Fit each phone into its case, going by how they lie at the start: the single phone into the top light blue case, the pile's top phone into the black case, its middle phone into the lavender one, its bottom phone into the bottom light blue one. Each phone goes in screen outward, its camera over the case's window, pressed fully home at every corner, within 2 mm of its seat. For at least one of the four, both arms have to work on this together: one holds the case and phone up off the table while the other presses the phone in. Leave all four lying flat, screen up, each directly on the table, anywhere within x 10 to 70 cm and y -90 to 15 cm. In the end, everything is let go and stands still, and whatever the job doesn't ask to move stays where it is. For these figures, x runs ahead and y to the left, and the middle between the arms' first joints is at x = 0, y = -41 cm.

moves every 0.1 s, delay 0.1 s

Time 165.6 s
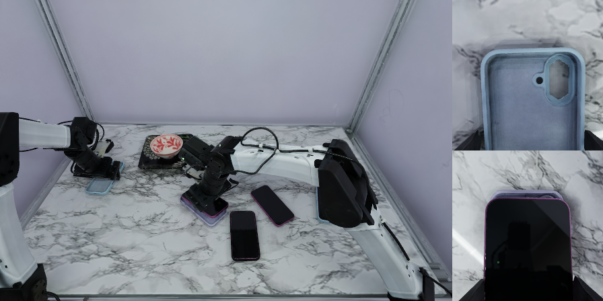C540 R488653372478594526569496572072 L397659403505593536599499488085

R502510499498500498490 L500498498499500500485
R502510499 L500498498499500500491
R502510499498500498490 L500498498499500500491
R502509499 L500498499499500500491
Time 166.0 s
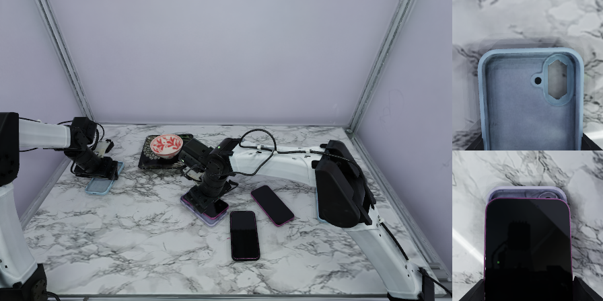C540 R488655371479594526569496572072 L398659403505593536599499488075

R502507499 L500494500
R502505499 L500490502501500500490
R501504499 L500478504505500500490
R501504499 L500467507509500500490
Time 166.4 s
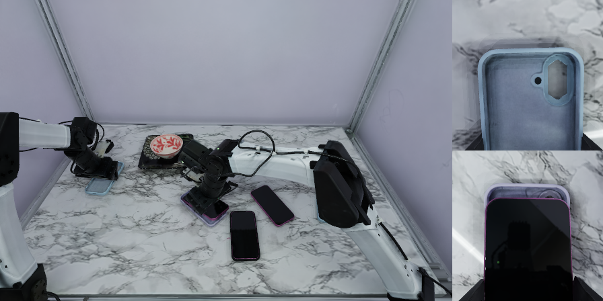C540 R489656371479594526569495572072 L398659402505594535599499488075

R501504499 L504460501509498500490
R501503499 L508456496509496500490
R501502499 L512465489505493500490
L515477484502491500490
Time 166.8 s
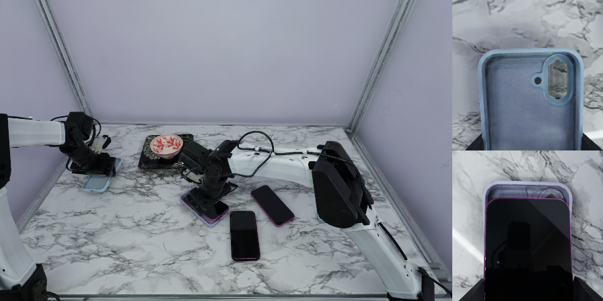C540 R489657371480595525569495572072 L398652400505592538599499490075

L513487483500490500490
L510491484499490501490
L507489489501491501490
L506486494503493501490
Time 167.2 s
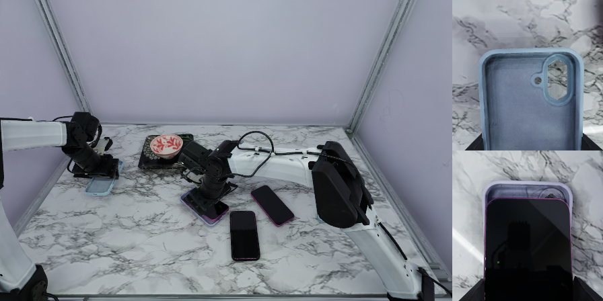C540 R489657371480595525569495572072 L403651394503594534600498496075

L505486496504494501490
L505486497504495502490
L504487499504496502490
L504488499504496502490
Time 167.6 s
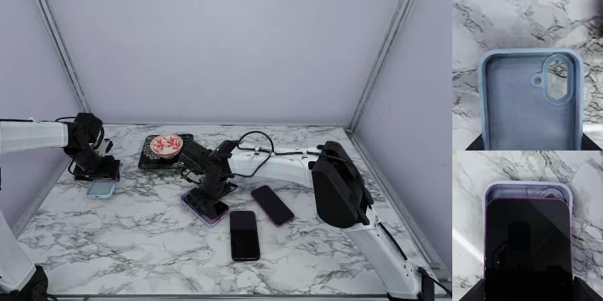C540 R489657371480595525569495572072 L405650391502595532600498501075

L503488499505496501490
L503488499505496501490
L504487500505497501490
L504487502505498502490
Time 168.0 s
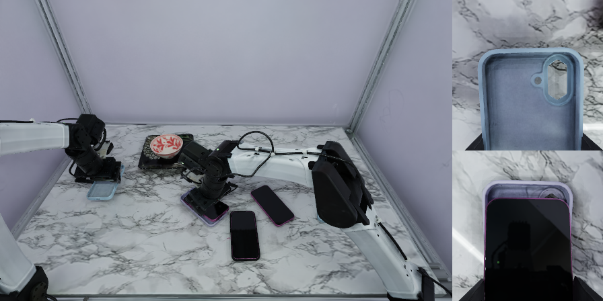C540 R489657371480595525569495572072 L406650388501595531600498503075

L503488503505498502490
L501489504505499502490
L500488505506499501490
L499488506506499501490
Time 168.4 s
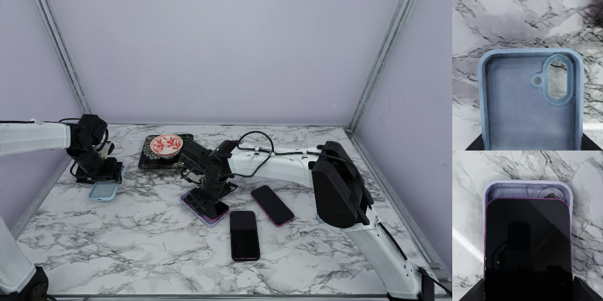C540 R489657371480595525569495572072 L408650388501595530600498504075

L499488506506499501490
L499488507506499501490
L499489506506499501490
L500493506505499501490
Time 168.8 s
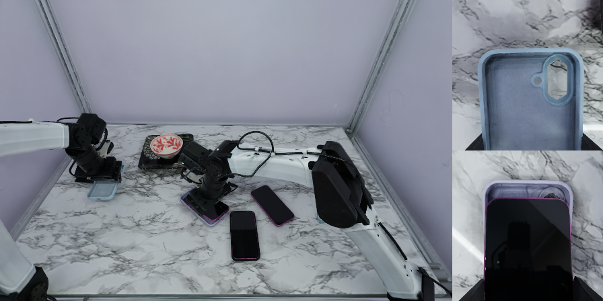C540 R489657371480595525569495572072 L407648388500595532600498504075

L501497505503499501490
L501500505
L501501503
L500501502
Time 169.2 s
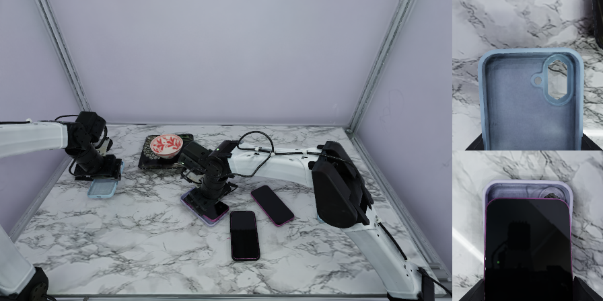C540 R489657371480595525569495572072 L407646388499594535600499505075

hold
hold
hold
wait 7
R500499500
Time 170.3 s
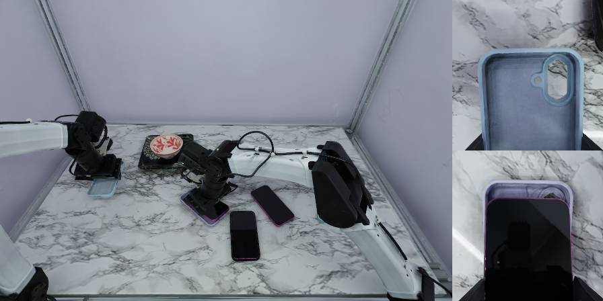C540 R489657371480595525569495572072 L407646389499594535600499505075

R499499501
R498499502
R497499503501501500490
R495500504
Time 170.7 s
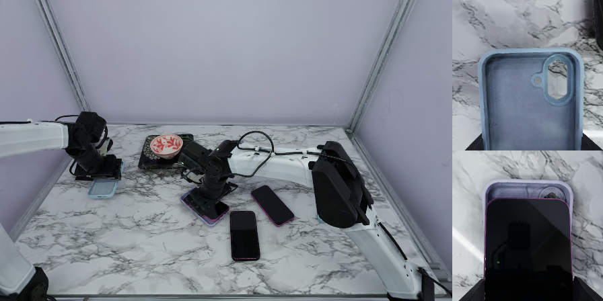C540 R489656371480595525569495572072 L407647389499594535600499505075

R493502505
R494503506502501501490
R494505506
R495504506
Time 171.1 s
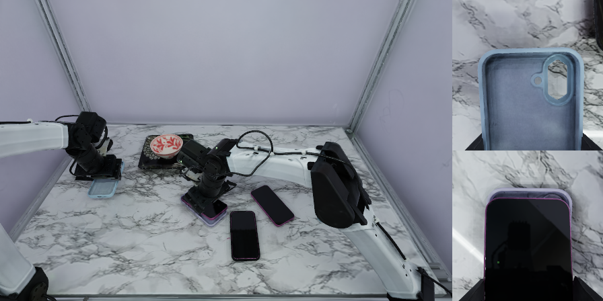C540 R488656372480595525569496572072 L407647389499594535600499505075

R493504507
R492504508503501501490
R494503506
R497503505
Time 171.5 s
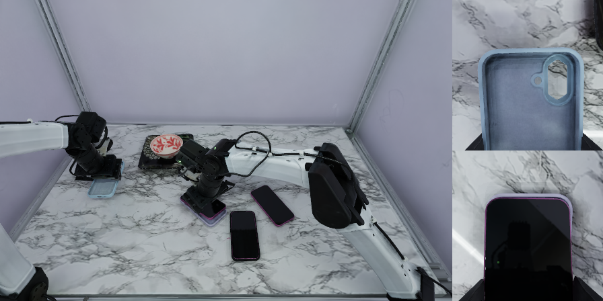C540 R486656373479594525569496572072 L407647389499594535600499505075

R497503505
R497503505
R497503505
R497503505
R497502504
R498500503
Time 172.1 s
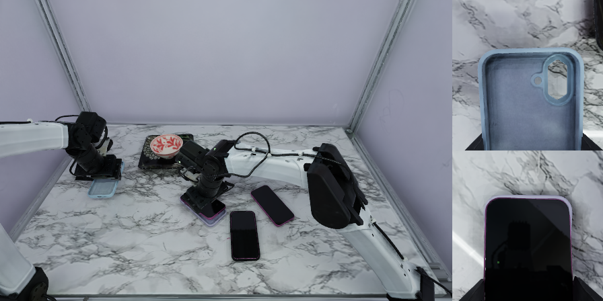C540 R486657373479594526570495571072 L407647389499594535600499505075

R498499502
R498499501
hold
hold
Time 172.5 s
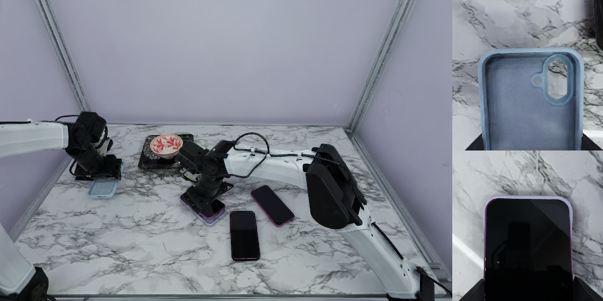C540 R486657374479594528570494571072 L407647389499594535600499505075

hold
hold
R500499499499500500515
R501499499499500500515
R502497498499500499513
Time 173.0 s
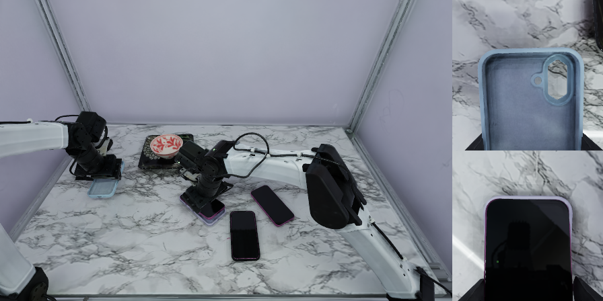C540 R485657374479594528570495571079 L407647389499594535600499505075

R505499496498500498500
R507492495497500497500
R509486494497500496500
R509480493497500496500
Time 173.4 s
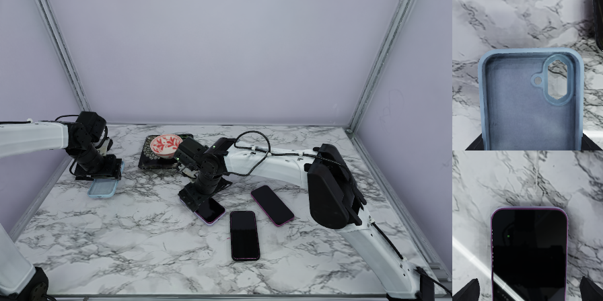C540 R484653375477593529570495571085 L407647389499594535600499505075

R510480493497500496500
R513488491496500496500
R515496490496500495500
R515502490496500495500
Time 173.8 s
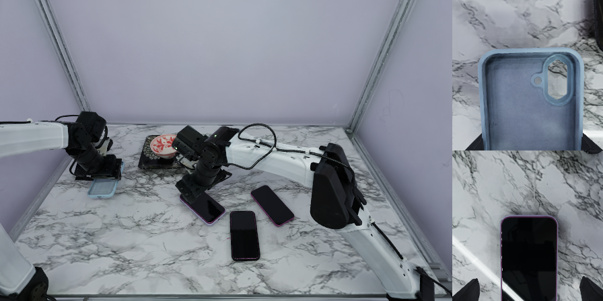C540 R483646376475592530571496571085 L407647389499594535600499505075

R514502490497500495500
R513501491497499496460
R512501492497499497460
R510503493498499498460
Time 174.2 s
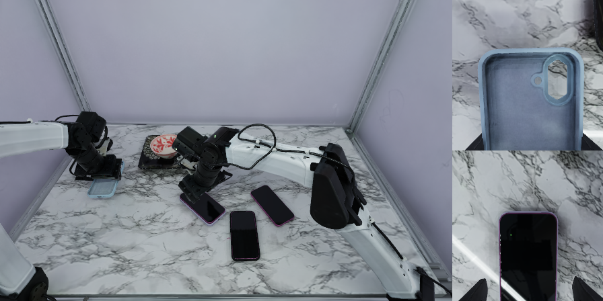C540 R484647375477593530571495571047 L407647389499594535600499505075

R508504494498499499481
R507508495499499499487
R505510496
R506511496
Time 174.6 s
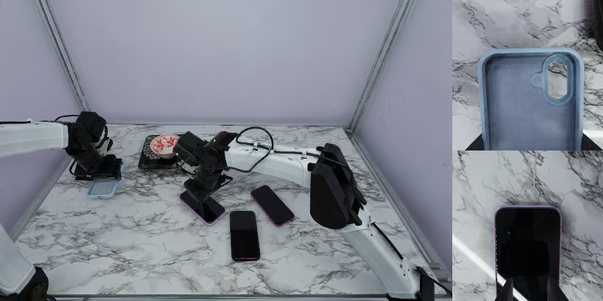C540 R485651375478593529570495571029 L407647389499594535600499505075

R506511496
R506509495
R506506495
R506503495499499500500
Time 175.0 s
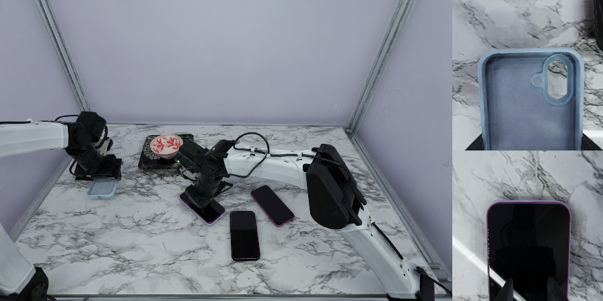C540 R485657374478593529570495571029 L407647389499594535600499505075

R507503495
R507505495
R509508494498499498500
R510510493498499497500
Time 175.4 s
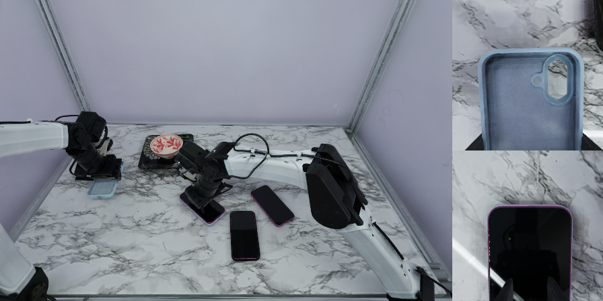C540 R484657375476592530571495571029 L407647389499594535600499505075

R511512493497499497500
R512513492497500496500
R513515491496500495500
R514515491496499495500
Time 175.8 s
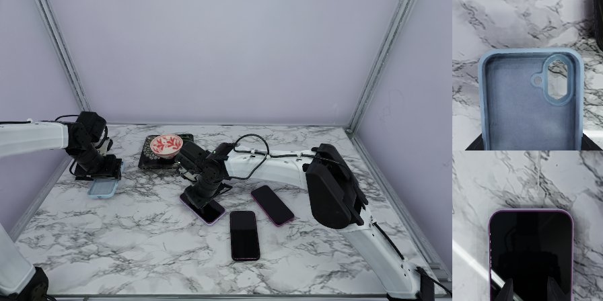C540 R483657375475592531571496571029 L407647389499594535600499505075

R514515491496499495500
R514515490496499495500
R514515490496499495500
R514515490496499494500
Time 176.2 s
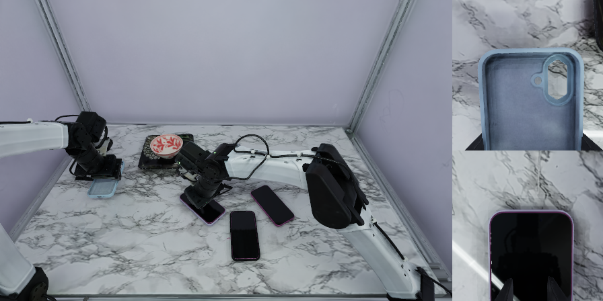C540 R483657376474592531571496571029 L407647389499594535600499505075

R514514490495499494500
R514512490495499494500
R513510491496500495500
R512510492496500495500
